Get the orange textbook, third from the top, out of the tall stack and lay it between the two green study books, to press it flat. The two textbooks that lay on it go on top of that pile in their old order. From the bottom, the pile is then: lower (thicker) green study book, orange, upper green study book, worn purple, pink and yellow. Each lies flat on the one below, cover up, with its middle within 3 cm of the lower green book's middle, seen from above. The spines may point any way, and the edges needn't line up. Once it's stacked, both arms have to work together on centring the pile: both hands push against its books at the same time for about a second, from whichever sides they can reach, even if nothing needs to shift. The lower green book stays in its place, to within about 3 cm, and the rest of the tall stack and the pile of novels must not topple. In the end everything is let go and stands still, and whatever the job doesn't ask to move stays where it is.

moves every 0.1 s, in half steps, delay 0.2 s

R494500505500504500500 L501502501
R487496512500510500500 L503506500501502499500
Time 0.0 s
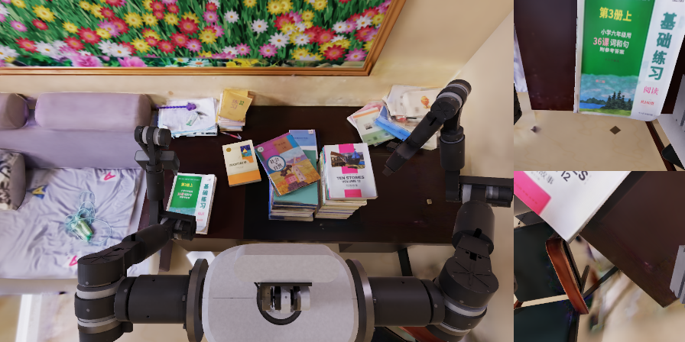C565 R615717355498600494574505567080e661710331 L404766373498600499600502500080e412755315

R471496522500520500500e498474510 L503512503503508497500
R459494533501528499500e494466514 L501516504506510497500
R449490545503540497500 L503520506506514497500
R432490553501548499500 L503526509507518496500
R419490560500554500500 L502532511510520496500
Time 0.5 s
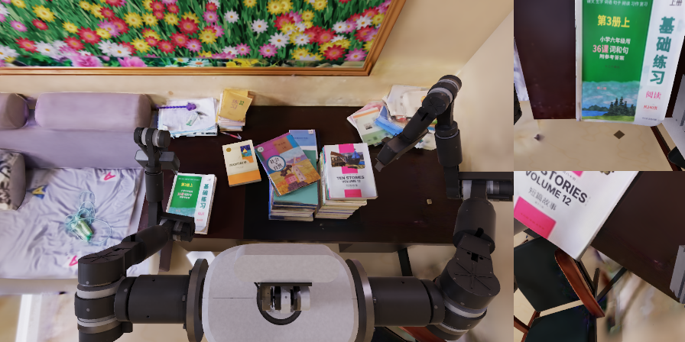C565 R609717361498600495586504552080e659706333 L404768375499600502600501493080e410757313

R410490565501560499500e425474540 L504538513511524495500
R407492565503560500500e422470537 L507544510513530493500
R410492565503560497500 L507548510513532493500
R407494562501560499500 L510550507513532493500
R406496558501560499500 L511550506514532495500e493524454
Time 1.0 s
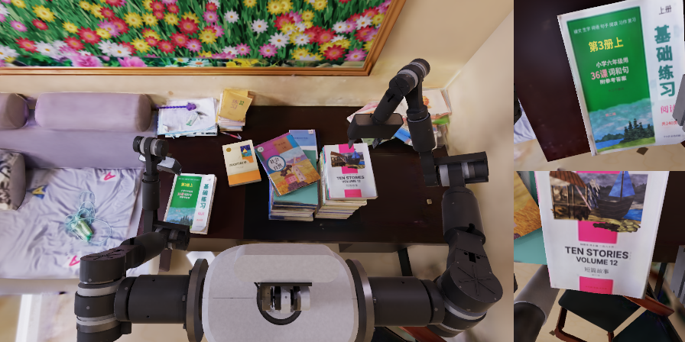C565 R589716377498600497600502497080e640702342 L405777380506599513595498468080e405761306

R408498553501560499500 L513546502513528493500e500522456
R405500553501560499500 L518542499510524493500
R412500547500554500500 L514536498509522495500
R418500544500552500500 L511532498507520496500
R432500536500542500500 L509526497506514497500
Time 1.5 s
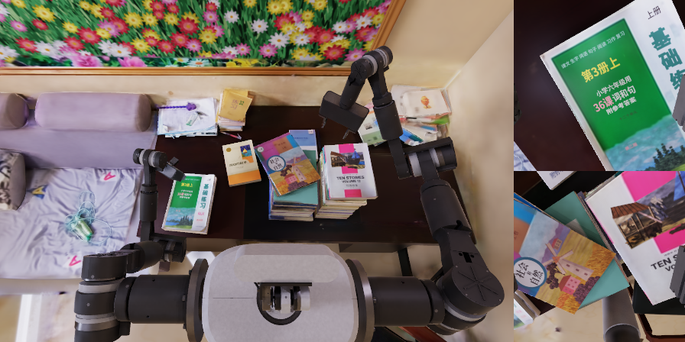C565 R567717393499600499581500442080e617698348 L409788382517596523582499442080e402767296

R444498528500532500500 L507520496506510497500e511508482
R463496516501520499500 L504514496503508497500e516506488
R476496509501512499500 L509510497
R486496505500506500500 L504504499
R493496501 L503502497
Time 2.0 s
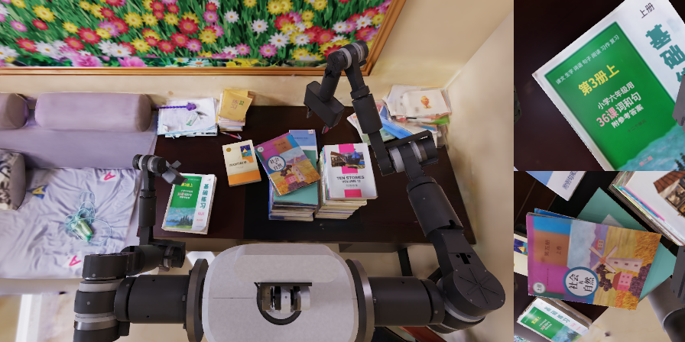C565 R555718400500600499560499420080e603693349 L410793383522594526574501433080e401769291

R496496501 L503502497
R499496501 L503502497
R499496501 L503502497
R499496501
hold
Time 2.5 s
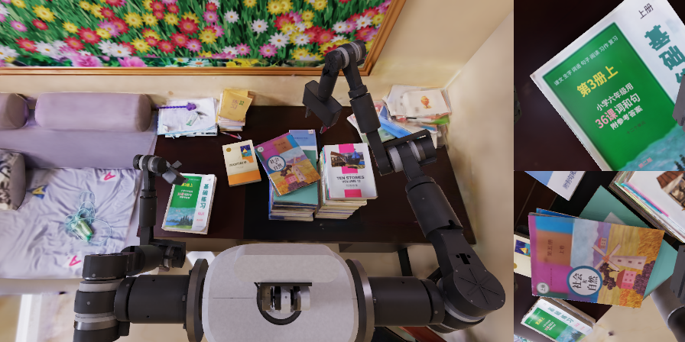C565 R553718401500600499557499418080e601693349 L411793383522594525574501433080e401769291

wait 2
L504506507500500500494
L507512516500500500494
L514526536500500500479
L521540554500500500481
L526548566500502500469
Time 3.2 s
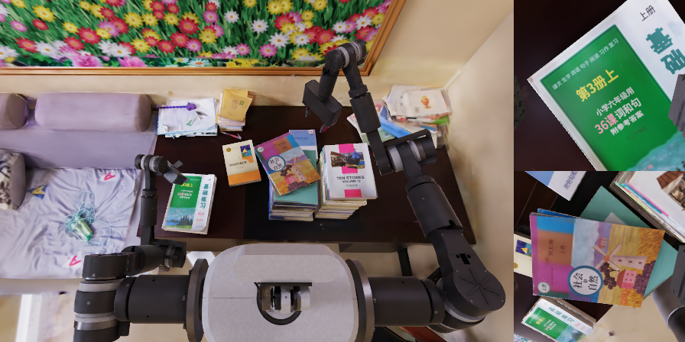C565 R553718401500600499557499418080e601692349 L412796385523594525574500433070e402768292

L527552570500502500475
L529554572500500500467e520478545
L529554569499500501474
L525556553500500500479
L514556536500500500487
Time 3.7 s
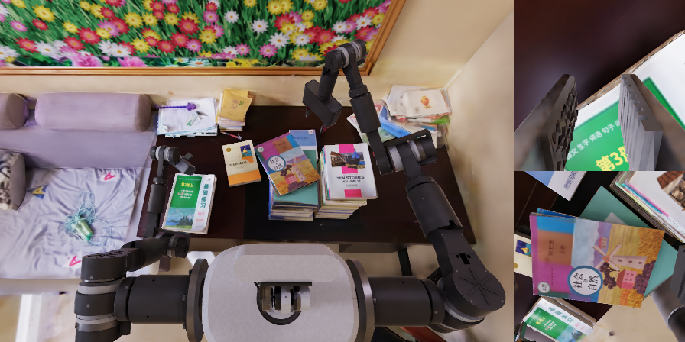C565 R553718401500600499557499418080e601692349 L418808401523594526574501433022e405765300

L507558513
L502556496
L498538477
L497520465
L497508459
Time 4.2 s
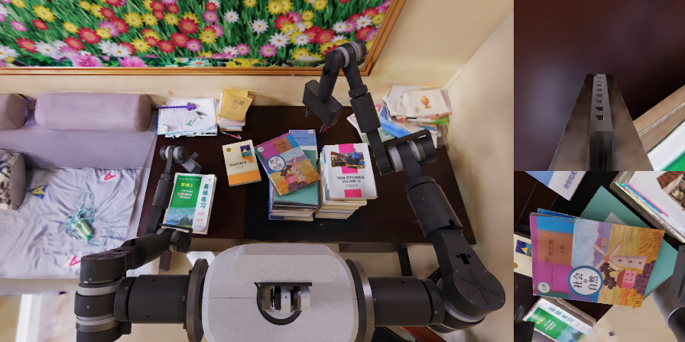C565 R553718401500600499557499418080e601692349 L421823409523594526574501433000e406763303

L497506453
L496504452
L496502452e487520454
L495502450e487518454
L492502450
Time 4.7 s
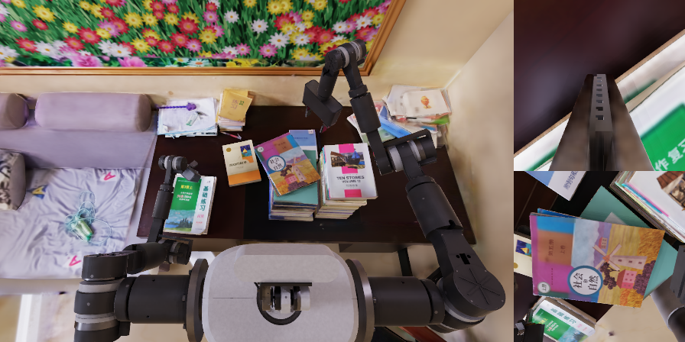C565 R553718401500600499557499418080e601692349 L420825398523594527574501433000e406768294

L495504453
L497502459
L498488477
L499476493
L501458504504500504514
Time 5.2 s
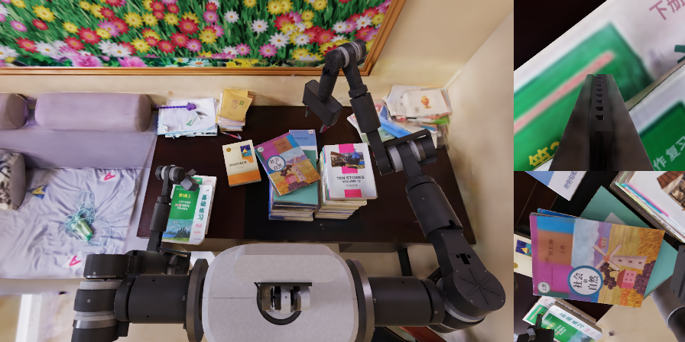C565 R553718401500600499557499418080e601692349 L420824387523594526574501432000e405772283

L503448506510500510505
L507454499520502522500
L510466488529502534500
L517472468537502542508
L518470458544504550508
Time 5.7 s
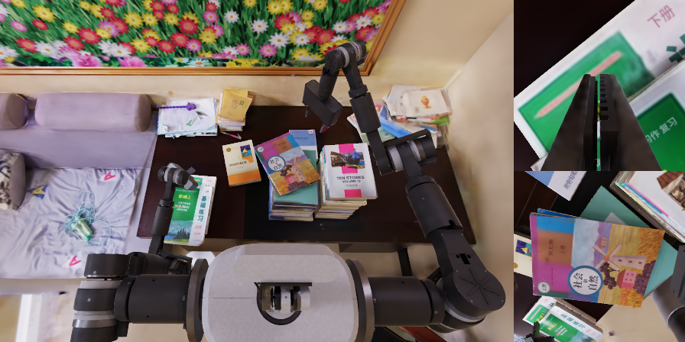C565 R553718401500600499557499418080e601692349 L418813387509593536573519434002e407773278

L521482431542510551509
L513492411539514551506e468504343
L512504387537520548510e436488329
L503512369536526551508
L498520360531528542510
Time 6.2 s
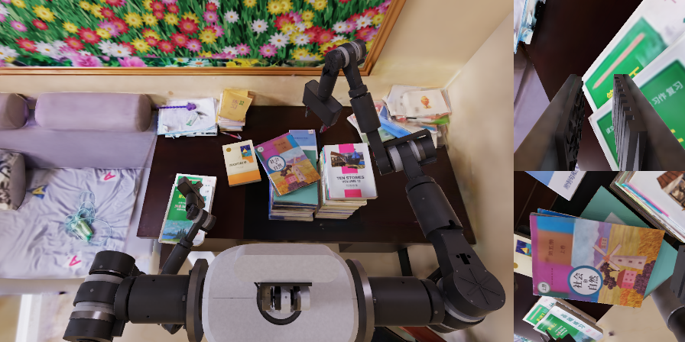C565 R553718401500600499557499418080e601692349 L421804374475564572546574451018e406776245

L491524358524528535507
L483522365519528526508
L480522371515528519506e366426433
L475520373511528512508e356420460
L474518376507530507506
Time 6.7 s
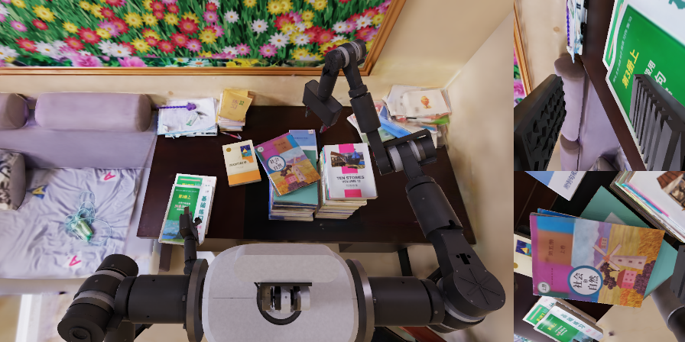C565 R553718401500600499557499418080e601692349 L420805345478534592513594468034e385765211

L473518377505528506506
L473518380504528504505
L476514402504524504505e410438521
L482512419504520504500e430454527
L489508447501514501500
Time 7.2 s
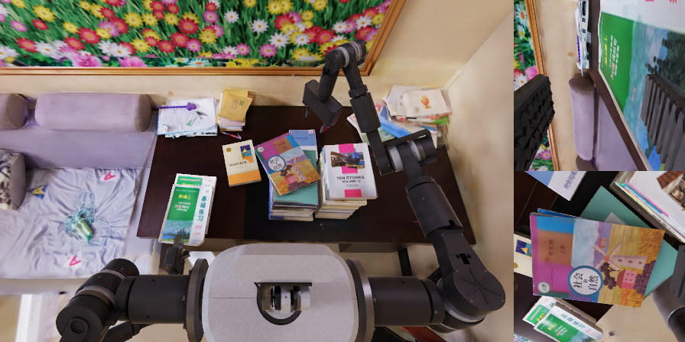C565 R553718401500600499557499418080e601692349 L413808311501523597501597477047e352744205

L493508466499508501500
L496502484
L500502494
hold
hold
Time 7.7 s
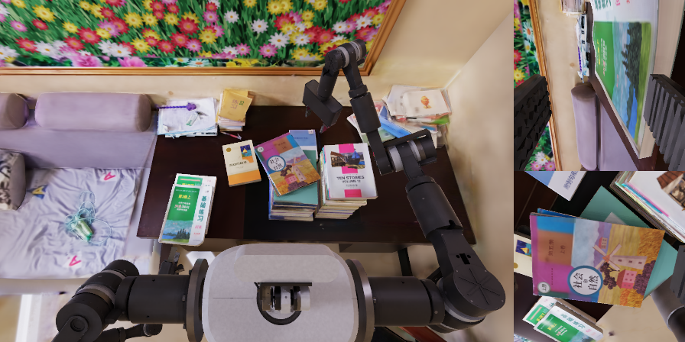C565 R553718401500600499557499418080e601692349 L411810301509522597497597478049e344738208

L500508503506500500500
L500516506508500500500
L500534511516500499500
L501550516523500498500
L503554524523500498500
L503552530521500499500
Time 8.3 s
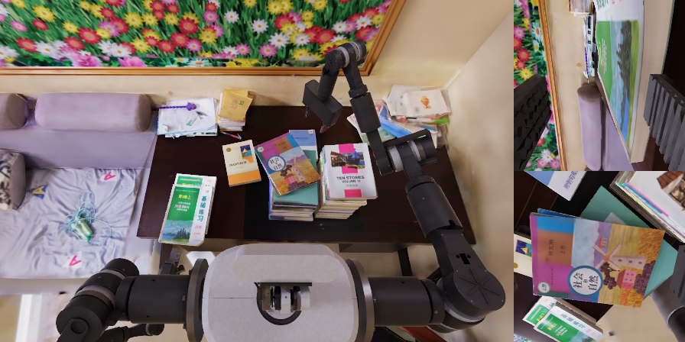C565 R553718401500600499557499418080e601692349 L410815302510513599498599487049e347744210

L505536547514500500500
L508520558507500499500
L506506562
L508502567e500518544
L504500551e499514537
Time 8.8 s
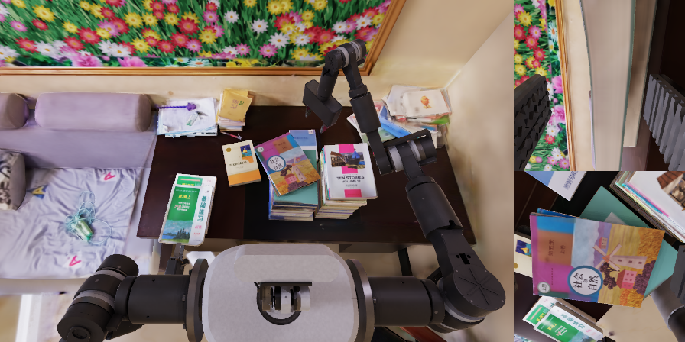C565 R553718401500600499557499418080e601692349 L411824310510500600499600500049e357756218

L503500535
L502500517501500501486
L501502507501500501486
L501504501500500500469
L501504501500500500473
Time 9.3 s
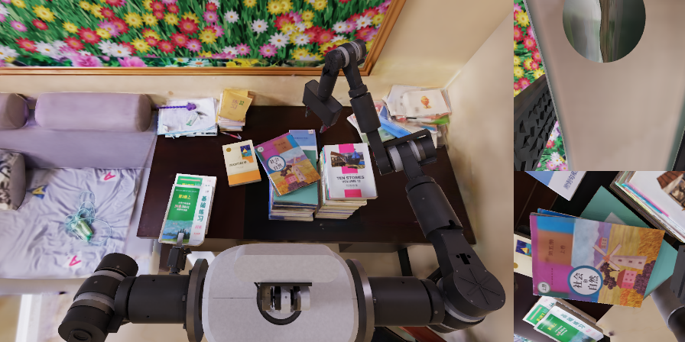C565 R553718401500600499557499418080e601692349 L412825322510499600499600501039e358759225

L500502500500500500479
L500502500500500500481
L500498500500500500481
L500496500501500501481
L499480496504500502490
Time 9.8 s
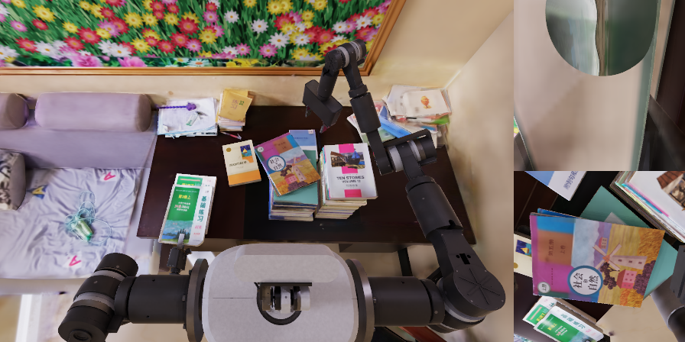C565 R553718401500600499557499418080e601692349 L412826322510500600500600500020e358759225

L499464493506500500490
L500464492504500499490
L500472494504500499490
L500484497
L500496500
hold
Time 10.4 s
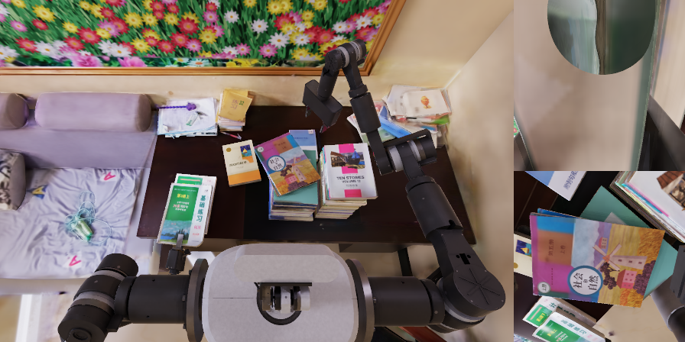C565 R553718401500600499557499418080e601692349 L413820320510497599500600503020e356757223

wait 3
L510498499
L520498498
L544498494
L565500491
L592500488501502499490
